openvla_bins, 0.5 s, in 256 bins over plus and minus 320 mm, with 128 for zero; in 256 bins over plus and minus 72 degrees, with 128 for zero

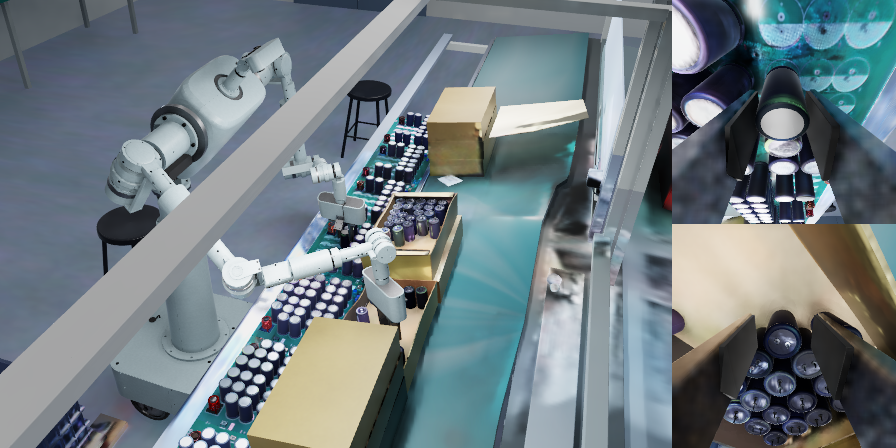R 149 294 1728, 17 85 50, 45 39 -80, 45. L 32 36 2207, 9 66 75, -94 -20 29, 35. Camera 1339, 0 -83 -56

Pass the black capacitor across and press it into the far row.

128 135 131 128 128 128 129 128 130 130 128 128 128 69
